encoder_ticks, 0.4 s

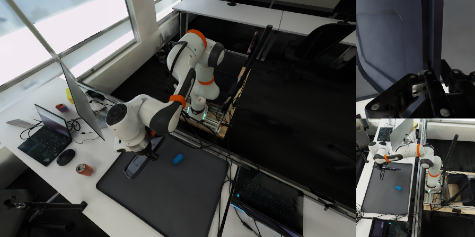R joints -3 2 -4 -103 9 105 -2, 570 -31 383, -2 15 -99, 11 98 14, 15. Camera 689 177 1027, -49 -26 -83, -46 89 0
2016,2071,2005,871,2146,3238,2025,15

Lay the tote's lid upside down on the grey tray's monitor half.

2010,2173,1987,937,2078,3301,2072,0
